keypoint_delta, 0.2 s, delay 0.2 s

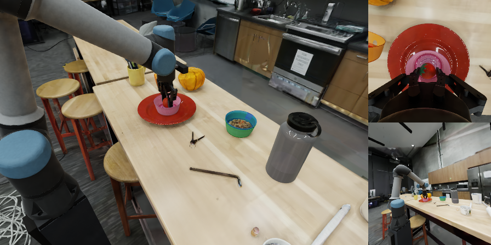R -73 471 764, -1 100 -1, 56 0 -83, 44. Camera 522, 0 61 79, 100 0 0

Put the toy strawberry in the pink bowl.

R500506499494500513509500490
